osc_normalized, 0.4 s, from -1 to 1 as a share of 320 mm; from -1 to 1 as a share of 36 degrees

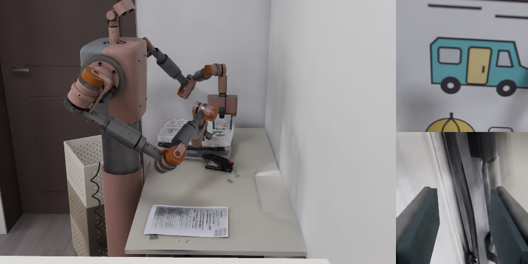R 328 175 116, 0 64 -77, -22 -75 -63, 27. L 416 369 127, 1 0 -100, -100 0 -1, 78. Camera 518 -1776 879, -10 93 -34, 99 10 0

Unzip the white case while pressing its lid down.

[-0.088, 0.012, -0.018, -0.006, 0.323, -0.391, 0.35, 0.000, 0.000, 0.000, 0.000, 0.000, 0.000, -1.00]
